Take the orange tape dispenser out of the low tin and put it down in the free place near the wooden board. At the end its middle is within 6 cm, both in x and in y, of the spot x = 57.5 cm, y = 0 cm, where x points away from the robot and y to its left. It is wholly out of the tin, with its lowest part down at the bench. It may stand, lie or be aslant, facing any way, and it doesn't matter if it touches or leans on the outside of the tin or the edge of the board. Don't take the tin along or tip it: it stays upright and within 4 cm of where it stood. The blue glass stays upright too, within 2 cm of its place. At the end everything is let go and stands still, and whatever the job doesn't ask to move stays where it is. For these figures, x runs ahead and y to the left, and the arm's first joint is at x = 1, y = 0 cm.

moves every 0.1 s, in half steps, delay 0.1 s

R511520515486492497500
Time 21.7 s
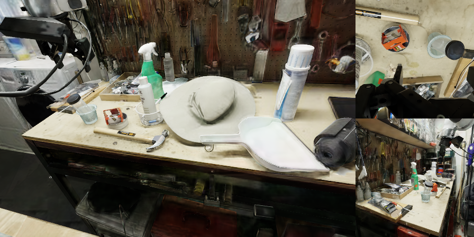C534 R414545396489596525403484516087e354458283

R521542527473484494500
R532560541461476490500
R540568553453472488500
R545572560449470490500
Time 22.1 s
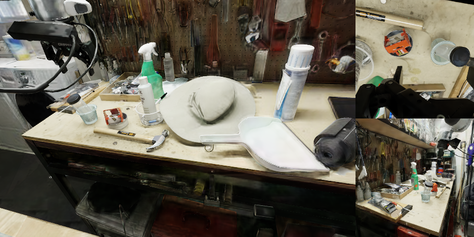C534 R416550398490598516401489512087e357458291

R547572559447470489500
R550572555447470489500
R549572551447470489500
R539548539461478492500
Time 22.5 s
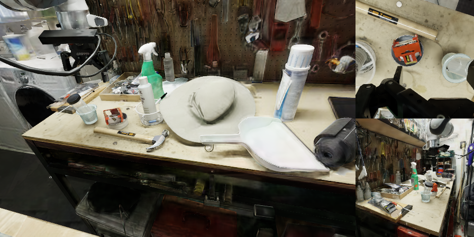C534 R420561405495600492400495500087e362458312

R535544530465478493500
R530538521467480493500
R527534516467480493500
R520522512475486495500
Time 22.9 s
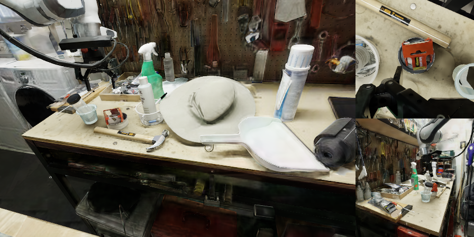C534 R424570409501597476400498490087e365463328

R516520509478488496500
R513516505480490496500
R512514500480490496500
R510512500482490496500
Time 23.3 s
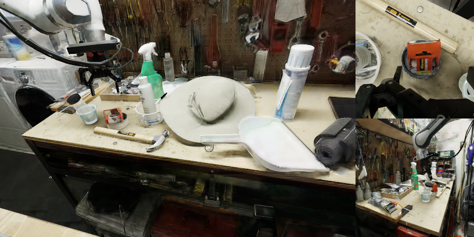C534 R426575409504594467401500485087e366466336

R508510502482490496500
R508510502484490497500
R508508502484490497500
R508506502484492497500
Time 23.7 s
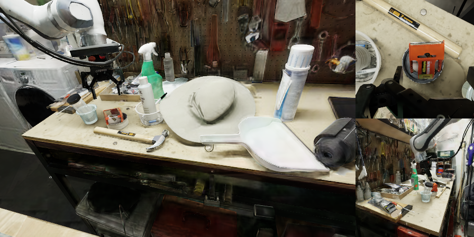C534 R426578409507592462402500481087e366468339

R508500502488494500500
R506496501490496500500
R506492501492498500500
R506490501494498499500
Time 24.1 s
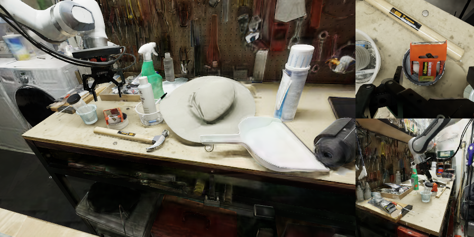C534 R426580409508591459402500480087e367469341

R506488501
R506488501
R504490501
R502496502
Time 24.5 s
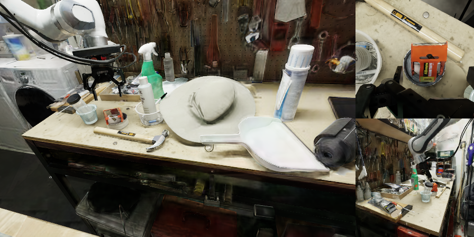C534 R427579409509590458402500479087e367470342

hold
hold
hold
hold
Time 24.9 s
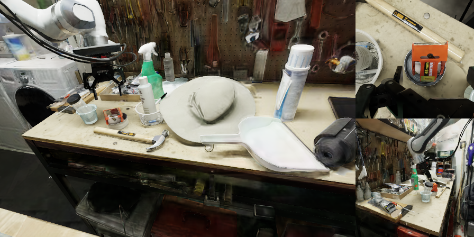C534 R427579409509590457402500479087e367470343

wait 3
R503524486500498500500
R506552473
R506552473
R508566469502496500500
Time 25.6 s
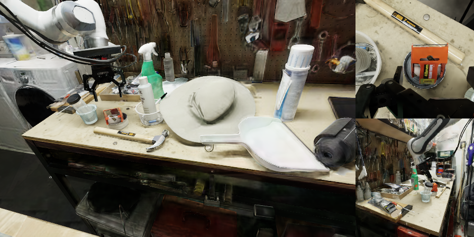C534 R427581408509589455402499478087e367470343

R513572468
R514566472506498501500
R511558474506498501500
R510540482506500499500
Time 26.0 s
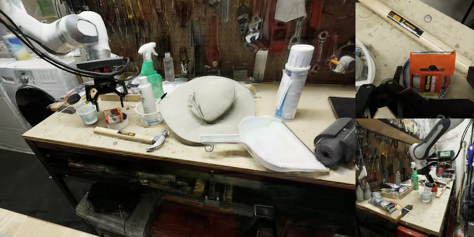C534 R428590404509588454403499477087e368471344

R506526489506500499500
R505516495506500499460
R505512497506500499460
R507510497506500499460
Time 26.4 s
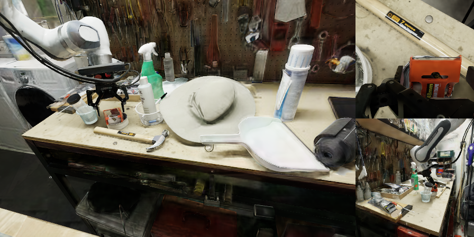C534 R428593402509588454403498477081e368472345

R507510497506500499460
R507510497506500499460
R503510496506500499460
R503510496504500499460
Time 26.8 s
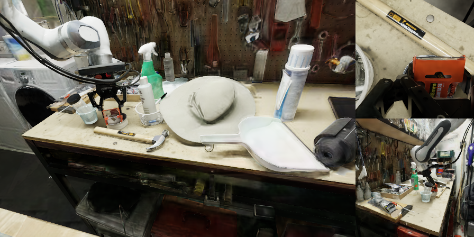C534 R429593403510589455403499477059e368472344

R501510496504500499460
R501510496
R501510496
R501510496
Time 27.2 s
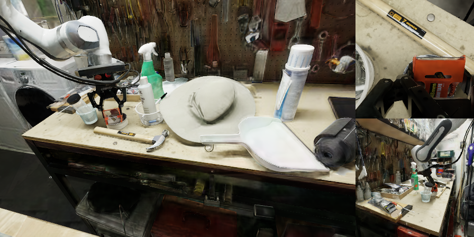C534 R429593402510590457403500477059e368471343

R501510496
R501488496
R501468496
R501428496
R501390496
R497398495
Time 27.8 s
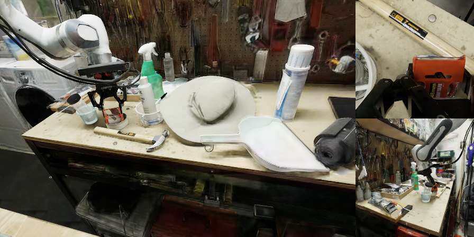C534 R430591403511590458403500477059e368470342

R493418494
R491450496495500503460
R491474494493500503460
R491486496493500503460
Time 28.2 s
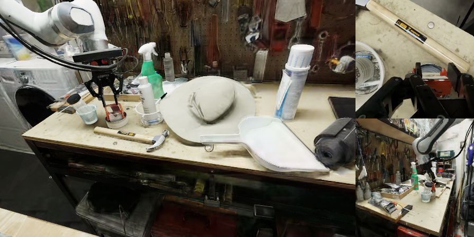C534 R430581403511591460403501477037e367467337

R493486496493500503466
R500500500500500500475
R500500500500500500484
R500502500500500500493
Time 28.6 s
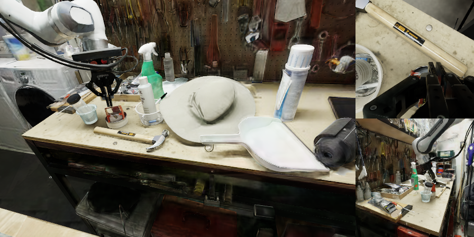C534 R430580402510590458403500477003e367467337

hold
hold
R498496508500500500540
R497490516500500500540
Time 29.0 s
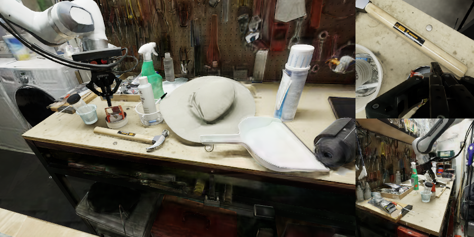C534 R430580402510590458403500477001e367467337

R494486529500500500540
R492482539500500500540
R492488537498502500540
R492496539498502502540
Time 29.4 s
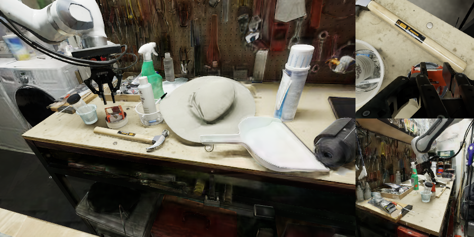C534 R429578404511590459403501476032e366467338

R490502537498504502540
R490506537500504502540
R489506534500504502534
R490506531500506502525
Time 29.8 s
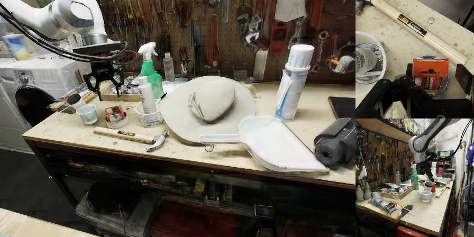C534 R429578408512590458403501474070e367469341

R488506528500506502517
R488506528500506502508
R488506530500506502500
R486506528501508504500
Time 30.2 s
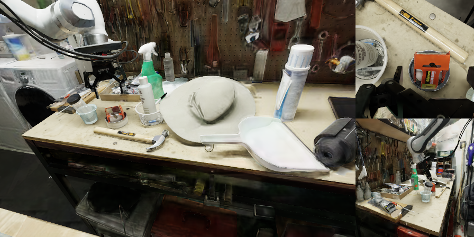C534 R429578411513590457403501474087e367470343

R487506522502508502500
R491504516502508502500
R491504513502506502500
R490502510502506502500
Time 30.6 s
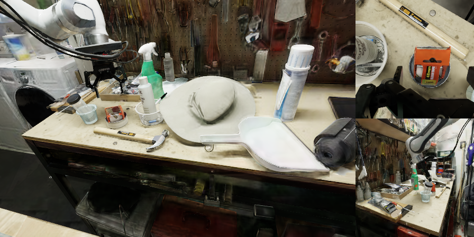C534 R428578412512590457403501474087e367471344

R490502510502506502500
R492502509500506502500
R494502507
R499502504
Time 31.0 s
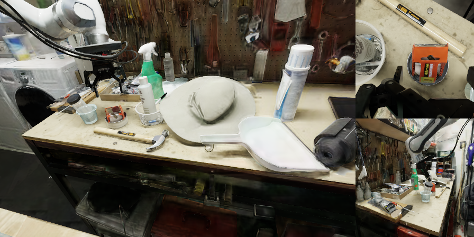C534 R427578413510590457403500476087e367471345

R500502502
hold
hold
hold
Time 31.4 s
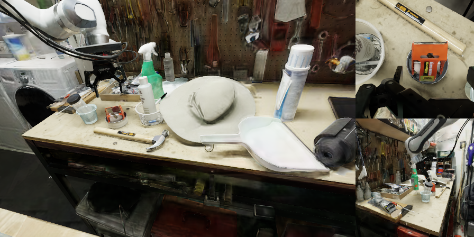C534 R427579414510590457403500477087e367472346

hold
R505524487
R507544477
R508554471
R510560471
R509558477
R508550481506500499500
